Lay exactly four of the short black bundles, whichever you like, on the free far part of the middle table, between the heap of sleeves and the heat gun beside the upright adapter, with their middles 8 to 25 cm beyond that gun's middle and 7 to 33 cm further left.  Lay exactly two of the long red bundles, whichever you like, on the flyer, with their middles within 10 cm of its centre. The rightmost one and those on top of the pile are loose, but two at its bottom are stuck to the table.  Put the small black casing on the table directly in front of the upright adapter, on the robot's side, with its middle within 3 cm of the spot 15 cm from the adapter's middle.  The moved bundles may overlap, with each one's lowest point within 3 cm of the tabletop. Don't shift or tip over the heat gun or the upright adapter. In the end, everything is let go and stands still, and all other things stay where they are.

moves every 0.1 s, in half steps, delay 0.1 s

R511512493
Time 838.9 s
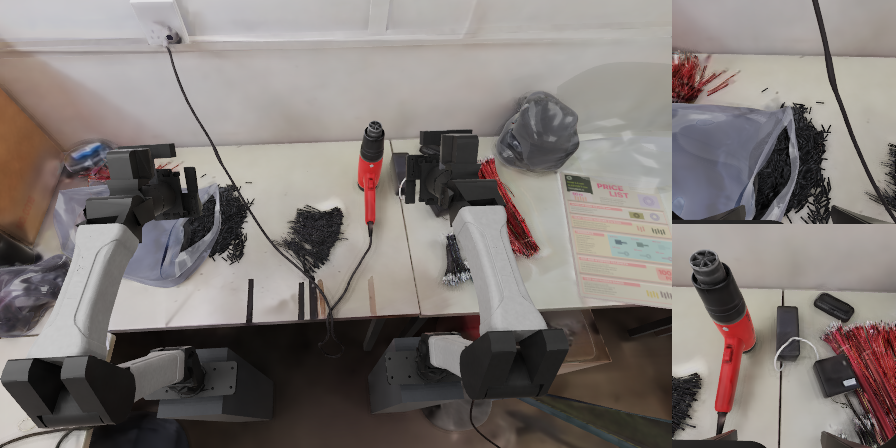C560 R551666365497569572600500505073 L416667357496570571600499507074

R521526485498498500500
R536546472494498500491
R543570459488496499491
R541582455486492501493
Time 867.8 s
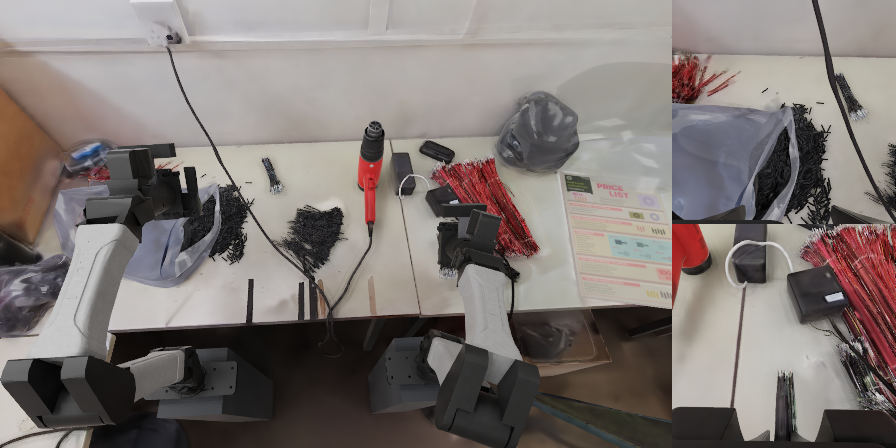C560 R566701345497574567600500504016 L416667357496570571600499507074

R429480519502486502490
R429482519502486500490
R428484521500486500490
R430488523498488500490
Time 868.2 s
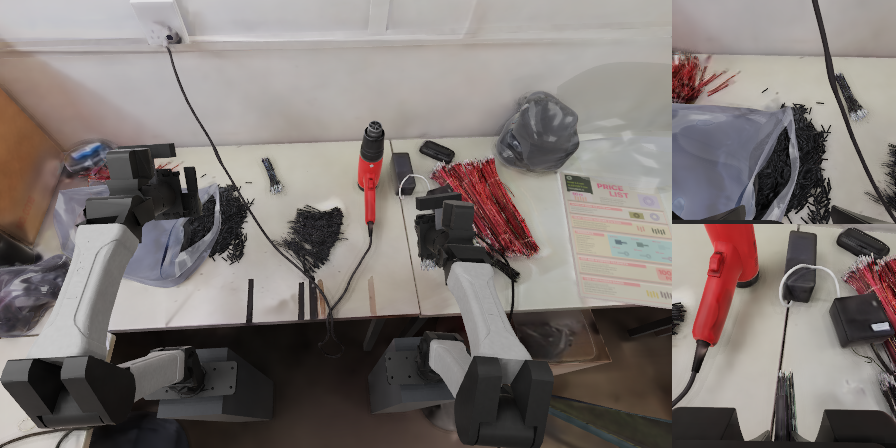C560 R553697349488572568599500517016 L416667357496570571600499507074

R432492528498490500490
R432494530500492500490
R432494534500492500490
R434496536500492502490
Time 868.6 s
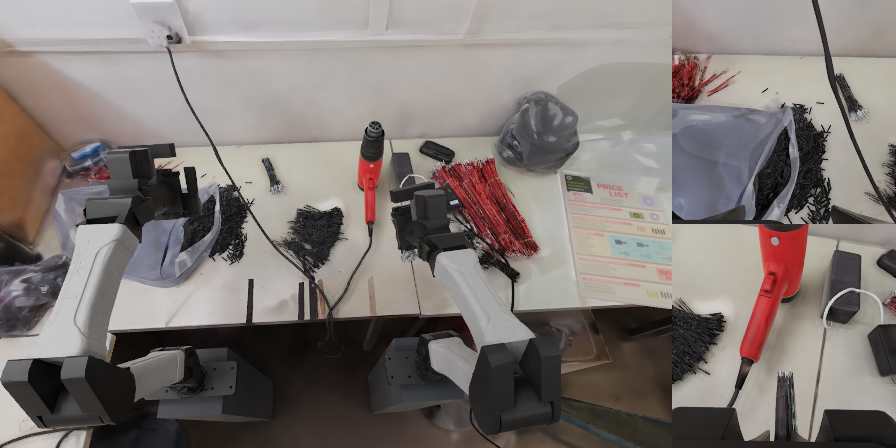C560 R539694353481572567596500527016 L416667357496570571600499507074

R433496540500494502490
R433500540500494500490
R433500542502494500490
R435504544502496500490
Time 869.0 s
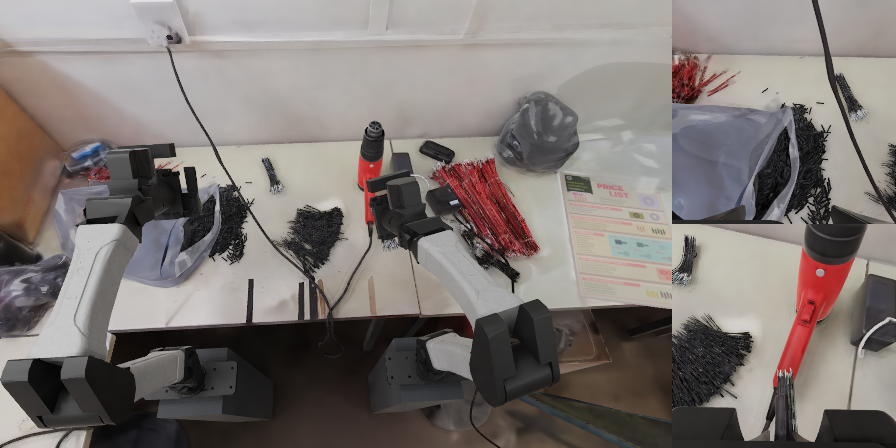C560 R527693360476571566594500534016 L416667357496570571600499507074

R435506546500496500490
R437508548
R437508550500498500490
R438510554
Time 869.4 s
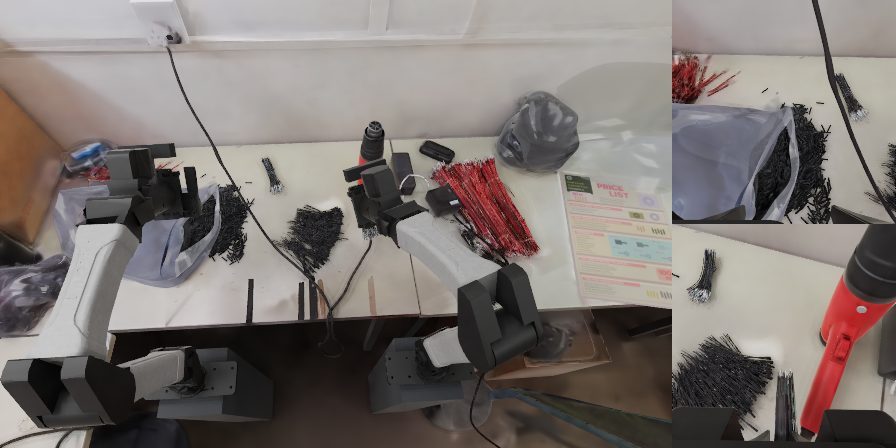C560 R515692367473570566593500538016 L416667357496570571600499507074

R440514554502500500490
R442518556
R442520554
R442520558500504500490
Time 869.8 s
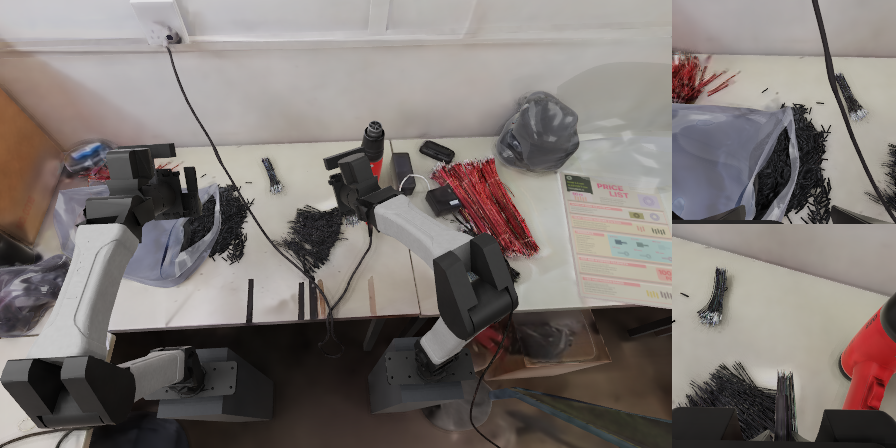C560 R504693376472569567592500539016 L416667357496570571600499507074

R444522558
R446524561502504500490
R448526561502506500490
R448528561500506498490
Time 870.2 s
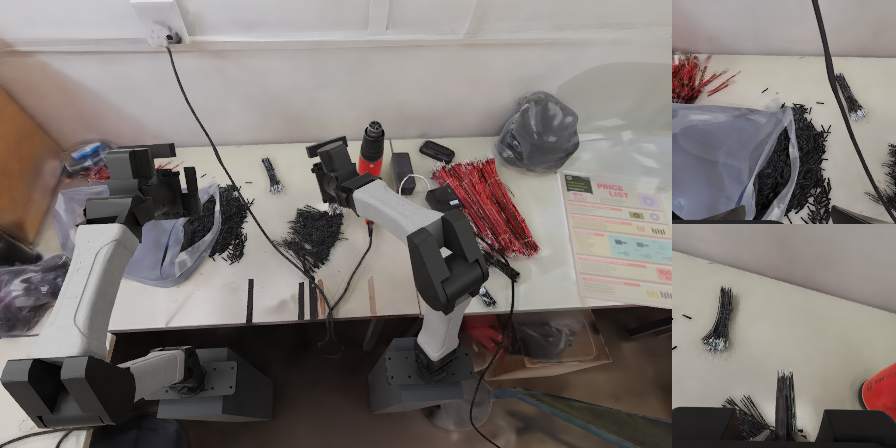C560 R494694386472567568592500538016 L416667357496570571600499507074

R446528561500506498490
R446530561
R450534557498506498490
R450538557498506498490
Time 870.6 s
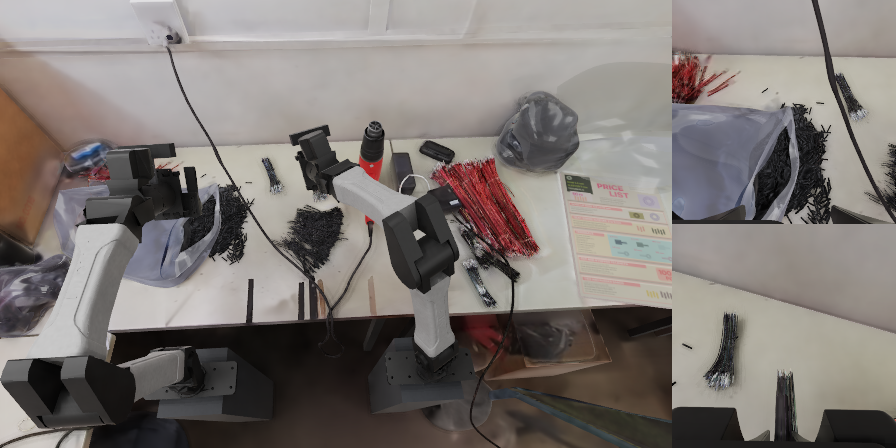C560 R484695397473565571593500536016 L416667357496570571600499507074

R450538557498506498490
R448540557498506498490
R448542557
R452552555
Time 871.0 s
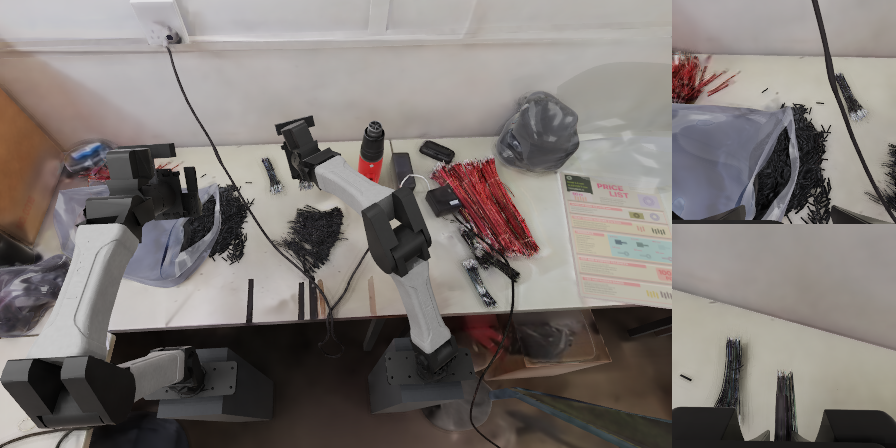C560 R474697408474564572594500534016 L416667357496570571600499507074

R458564555496504498490
R471578546496504498490
R482584535494504496490
R490582523492502495490
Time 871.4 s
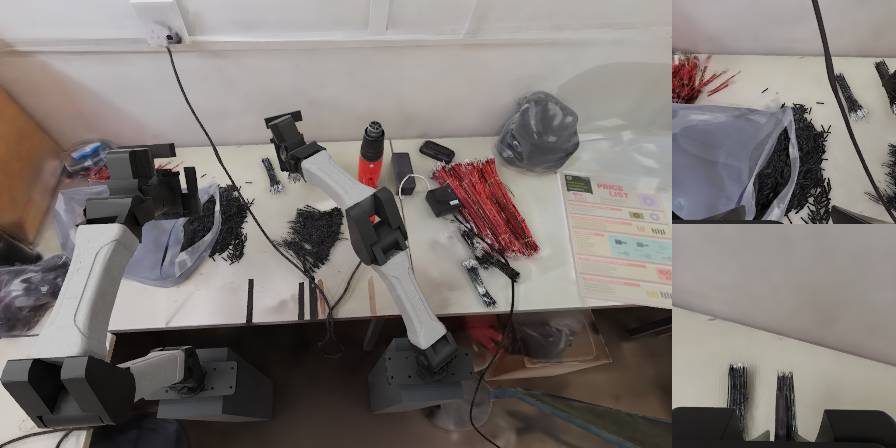C560 R467702417474563573594500533016 L416667357496570571600499507074

R497562514494502496490
R499554510494500496490
R501550508
R501552510
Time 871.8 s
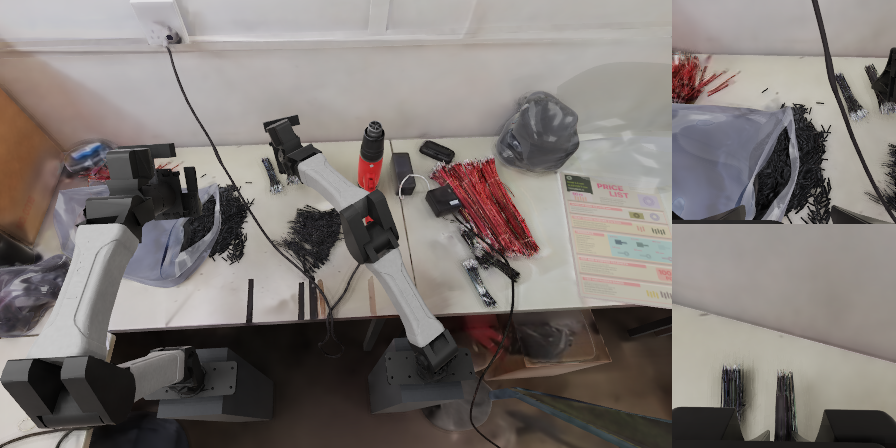C560 R465708420475564573595500532016 L416667357496570571600499507074

R506558506494500496490
R506560506494500496490
R506558506494500496490
R505554508494500496490
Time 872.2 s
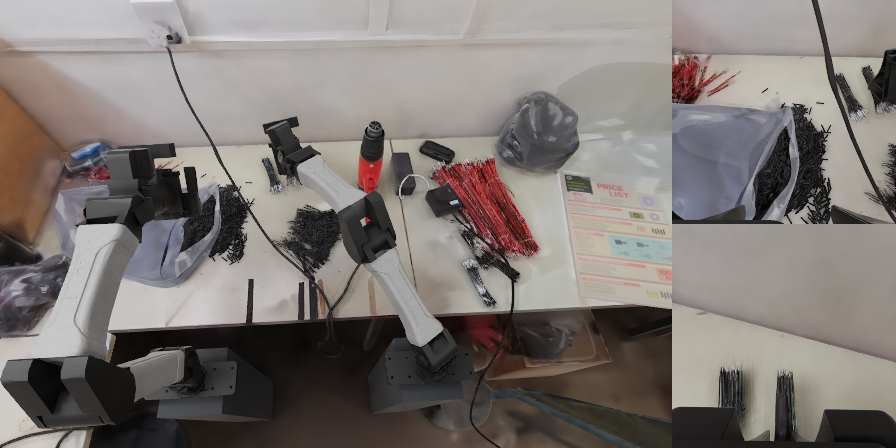C560 R464711421475564572595500532016 L416667357496570571600499507074

R505552508494500498490
R508546505494500496529
R508544501494500496529
R508540499494500496526
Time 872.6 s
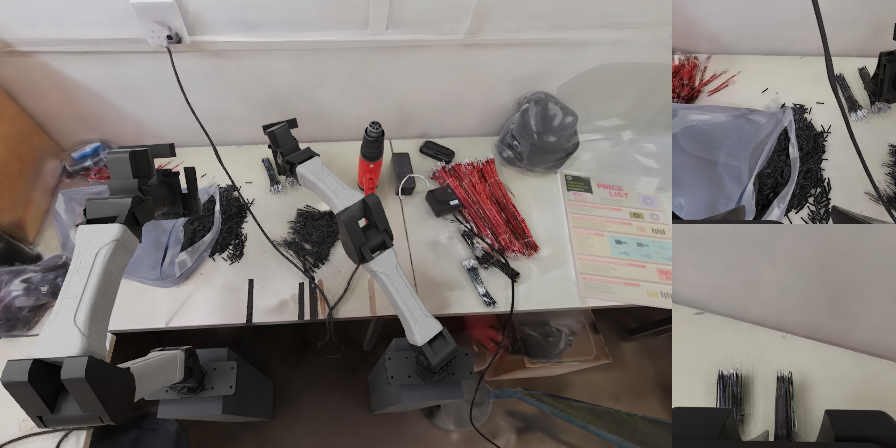C560 R463713422475564573595500532029 L416667357496570571600499507074

R508542499494500496505
R508542499494500496500
R508542499494500496500
R508538497494500496500
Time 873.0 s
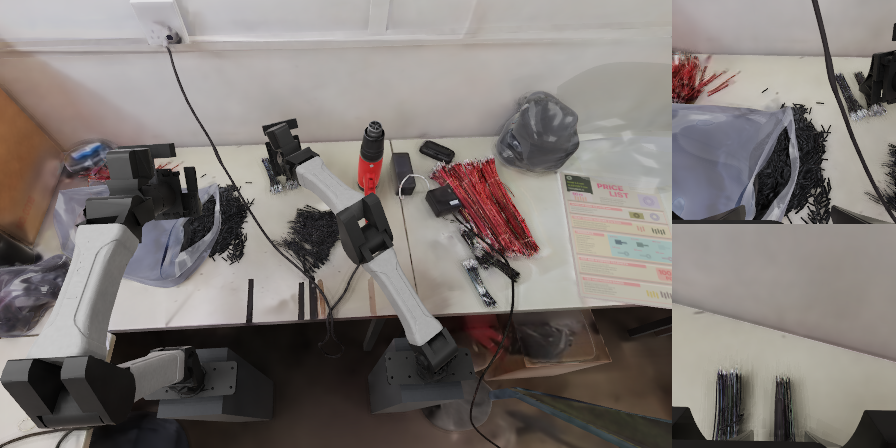C560 R463714422475565572595500532044 L416667357496570571600499507074

R506526498
R502510498
hold
hold
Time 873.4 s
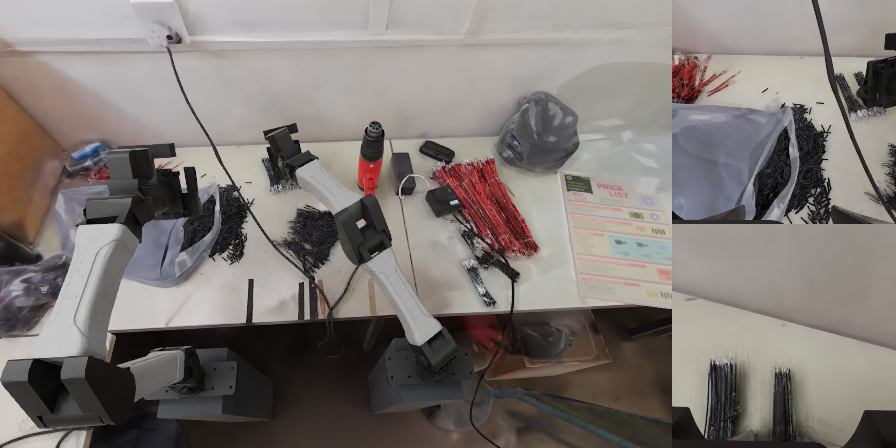C560 R464718421476566571595499533044 L416667357496570571600499507074

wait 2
R502476500502500502500
R502454498504500502500
R502432496508500503500
R502406496510500505500
R509384489512500505500
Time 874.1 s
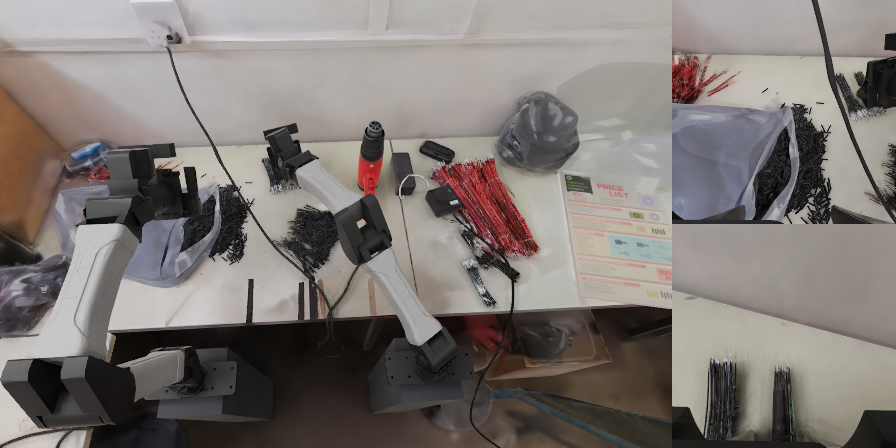C560 R464718421476567571595499533044 L416667357496570571600499506074

R513370483514500505500
R530388464512498505500
R543414451508498503500
R556444436
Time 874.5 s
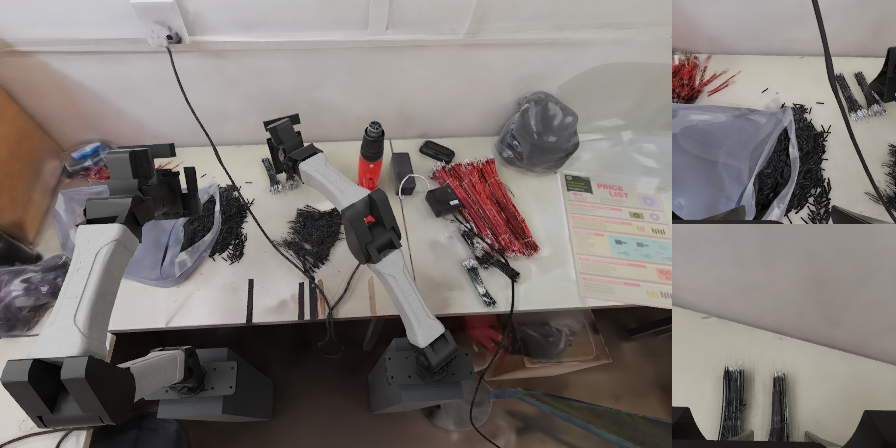C560 R466705418475563573594500533044 L416667357496570571600499507074

R561460432500498498500
R565466432498498500500
R566462434498496500500
R564456436
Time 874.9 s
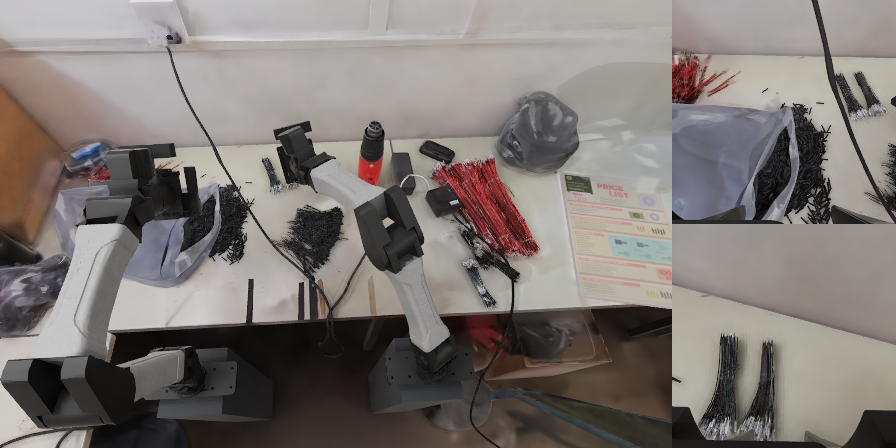C560 R476703407476566572594498533044 L416667357496570571600499507074

R562454434500496502500
R559458430
R559462430500494502500
R561466430500494502500
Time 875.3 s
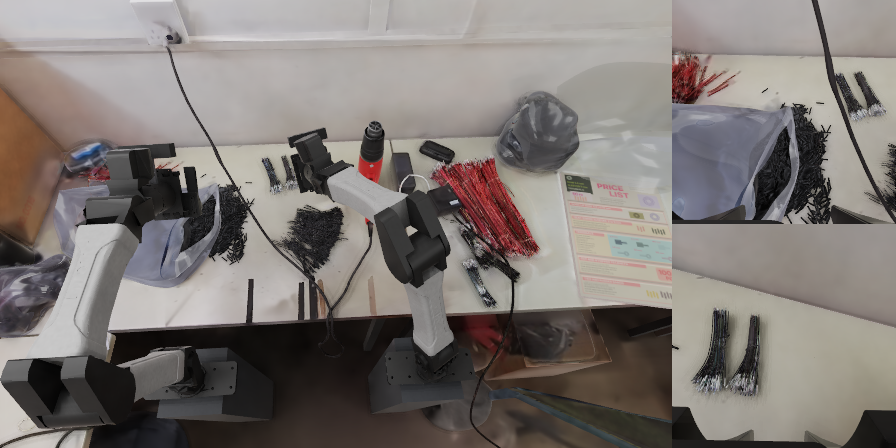C560 R486699397477567570594498533044 L416667357496570571600499507074

R561470430
R561470430500496502500
R561472430498496502500
R563474430
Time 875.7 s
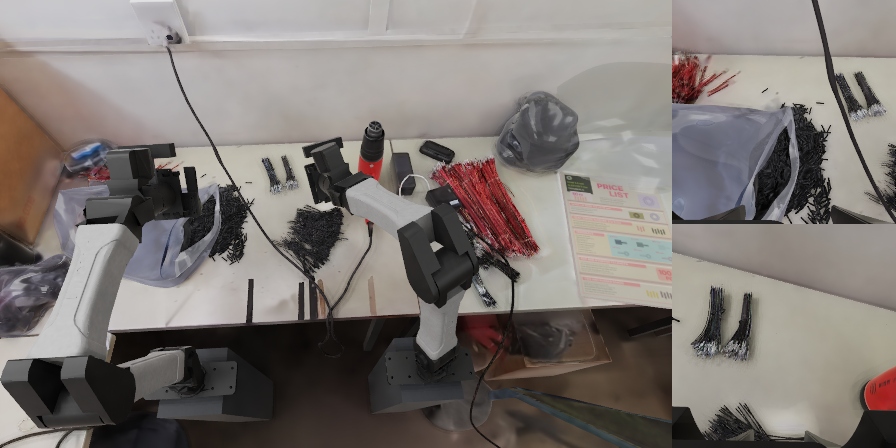C560 R495696386476568569594498534044 L416667357496570571600499506074

R565480426498494500500
R567486426496494500500
R565488426496494500500
R567488428496496500500
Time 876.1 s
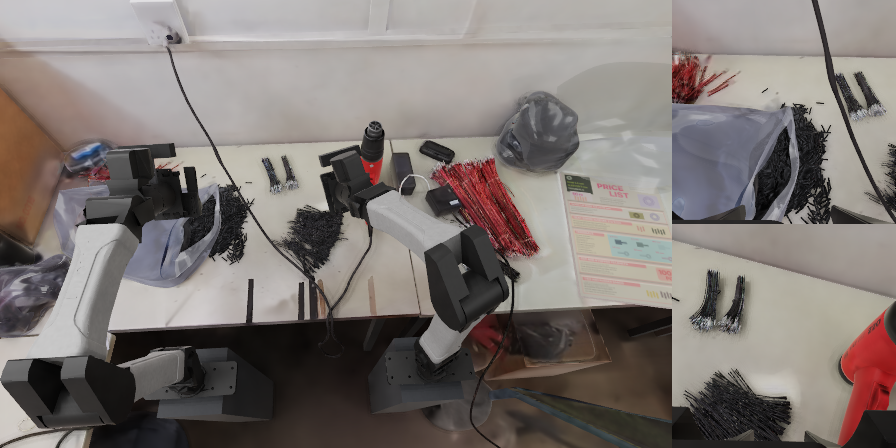C560 R505693377476570567594498535044 L416667357496570571600499506074

R567490428496496498500
R569492432
R569496432498496498500
R571500433496498496500
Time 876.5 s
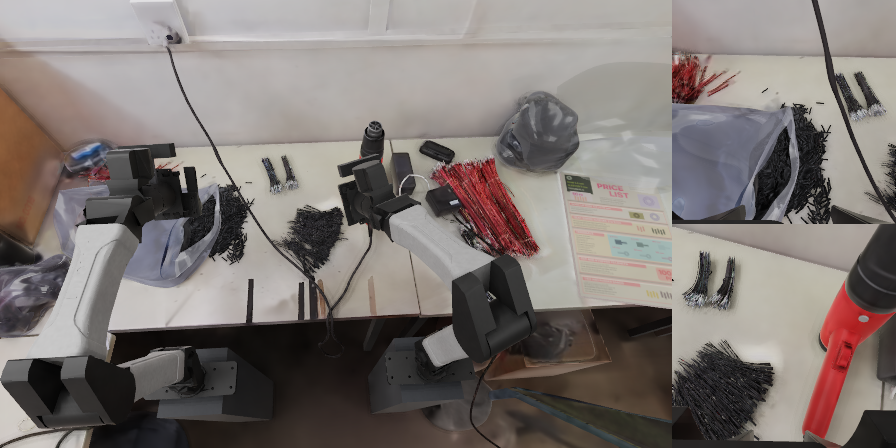C560 R516691367477571566594498535044 L416667357496570571600499506074

R571500433
R570502436498498496500
R572504437
R570506438498496496500
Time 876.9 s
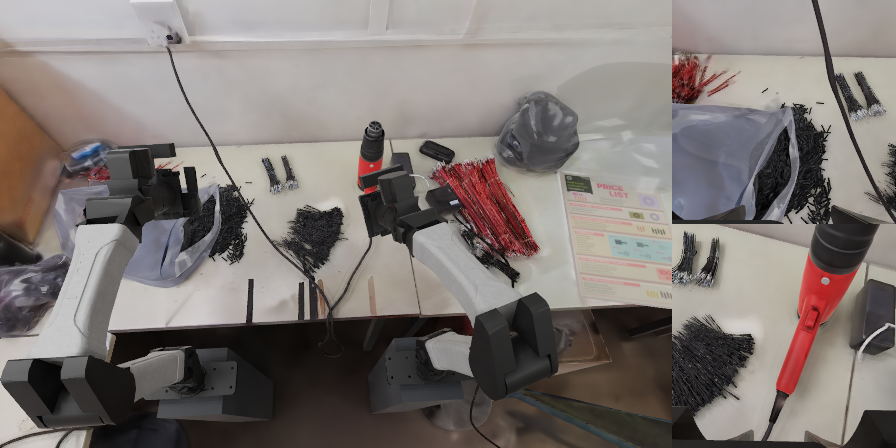C560 R528690358480573565594496533044 L416667357496570571600499506074

R570510438496496496500
R568510442496496496500
R570512444498496496500
R570514446498496494500
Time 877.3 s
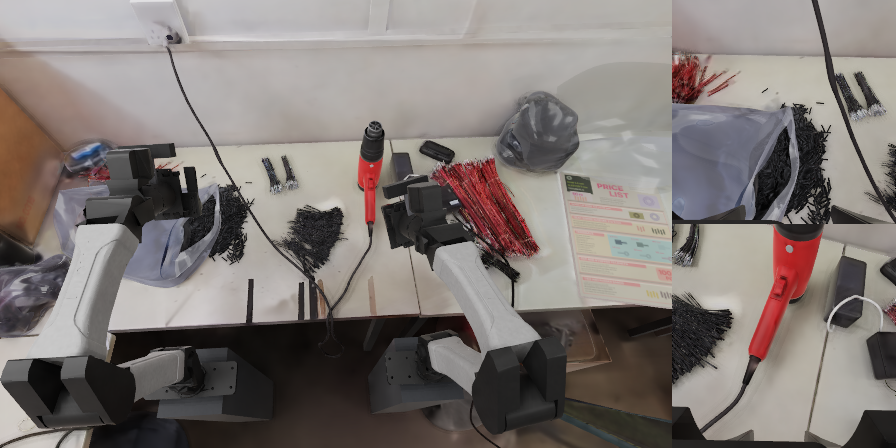C560 R541690351484575564595495530044 L416667357496570571600499507074

R568514446498496494500
R568516448498494494500
R568516448498494494500
R565518450498494494500
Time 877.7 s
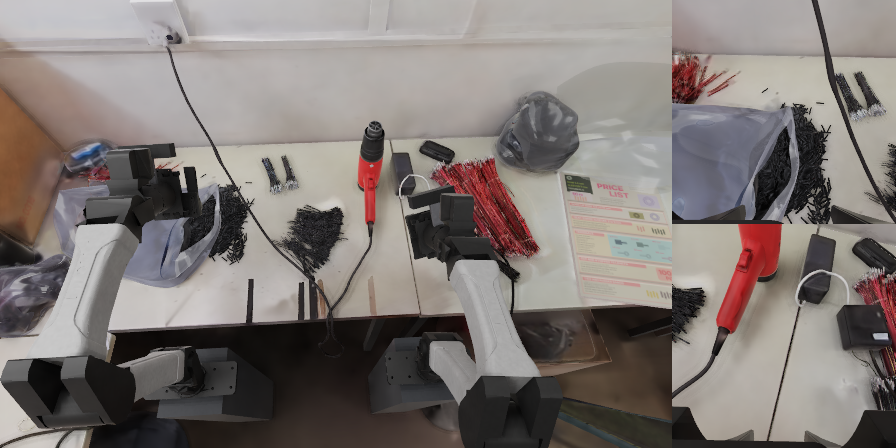C560 R555690344489576563596492526044 L416667357496570571600499506074

R563518452498492494500
R563518454501492492500
R561518456501492492500
R559518456501490492500
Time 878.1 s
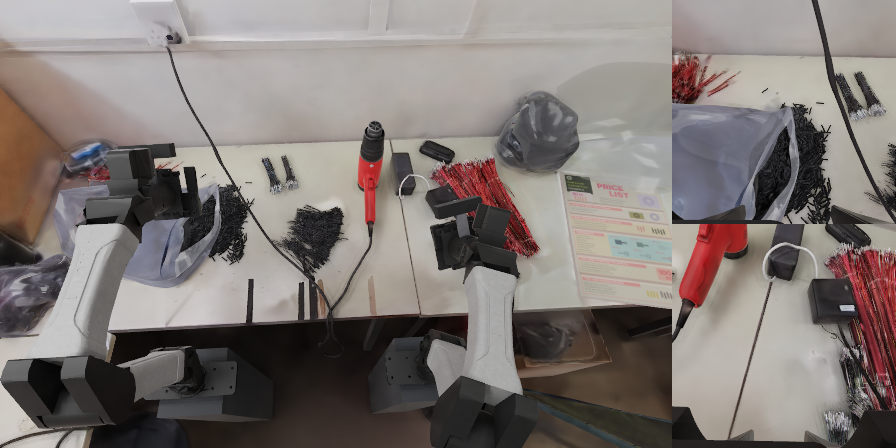C560 R568691337494578562597490522044 L416667357496570571600499506074

R559518456501490492500
R561516458501490492500
R561516462501490492500
R536512478502488494500
